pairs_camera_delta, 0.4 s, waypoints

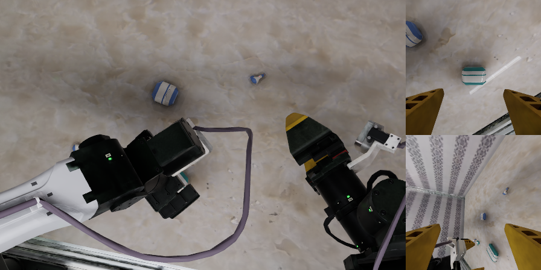R 149 -6 597, -43 -78 46, 40 30 87, 93. L -63 67 685, 19 7 98, 63 76 -17, 85. Camera 769, 0 -23 -97

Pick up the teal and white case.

R: position x=-3 y=-4 z=-12 rotation rx=+2.5 ry=-0.6 rz=-0.4 | L: position x=+0 y=+0 z=+0 grip=-1
